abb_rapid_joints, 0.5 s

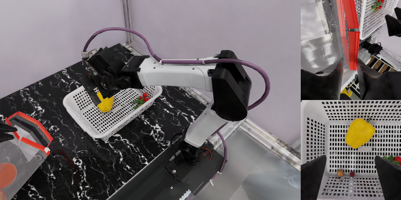R joints 25 77 59 -24 15 15, 349 -183 169, 76 6 -64, 6 -100 -2, 87. L joints -8 114 108 -71 47 -19, 363 124 206, 5 -74 -67, 6 -66 75, 25. Camera -126 2 698, 48 -42 -77, -66 -75 0
T_ROB_R: MoveAbsJ [24.5,77.1,58.9,-24.1,15.1,15.0], vmax, fine, tool0;
T_ROB_R: g_MoveTo 86.6;
T_ROB_L: MoveAbsJ [-8.3,113.7,107.5,-71.0,46.6,-18.6], vmax, fine, tool0;
T_ROB_L: g_MoveTo 24.9;

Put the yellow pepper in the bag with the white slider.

T_ROB_R: MoveAbsJ [25.6,79.3,52.5,-19.5,20.5,20.1], vmax, fine, tool0;
T_ROB_R: g_MoveTo 87.9;
T_ROB_L: g_MoveTo 0.0;
